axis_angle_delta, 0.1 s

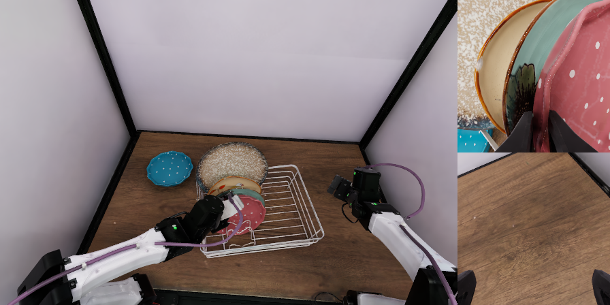R 370 -349 153, 74 -23 -63, -40 -90 -14, 88. L 268 88 179, 80 -33 -51, -59 -60 -54, 11. Camera -130 61 859, 67 2 -74, 6 -100 2

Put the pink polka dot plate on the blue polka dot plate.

right rotation: -0.20 -0.92 -0.33 0.1
left position: 0.1 0.0 0.0; rotation: -0.77 -0.63 -0.07 0.5; gripper: 2.4
